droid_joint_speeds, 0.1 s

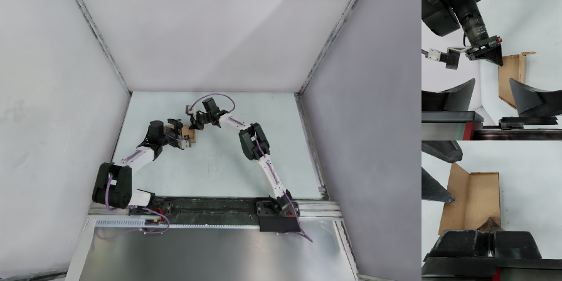R joints 35 144 116 -13 -48 -33, 437 138 69, -1 90 -44, 100 1 1, 0. L joints -12 79 37 11 30 83, 375 175 144, 64 -63 -44, -57 0 -82, 88. Camera -179 2 985, 50 2 -87, 1 -100 -1

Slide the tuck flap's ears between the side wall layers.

[0.00, 0.00, 0.00, 0.00, 0.00, 0.00, 1.00, -0.01, 0.03, -0.14, 0.17, -0.01, -0.01, 0.00]
